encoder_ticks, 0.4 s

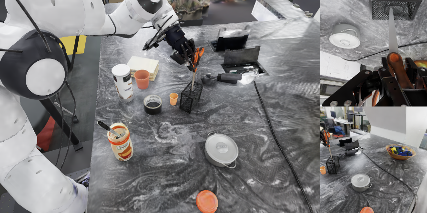R joints 36 12 1 -96 -47 100 102, 598 223 232, 40 -59 -70, 81 58 -3, 31. Camera 284 -285 697, 21 59 -78, 94 -33 0
2461,2182,2054,954,1516,3191,3210,31

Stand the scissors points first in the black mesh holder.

2452,2203,2050,875,1492,3283,3288,0
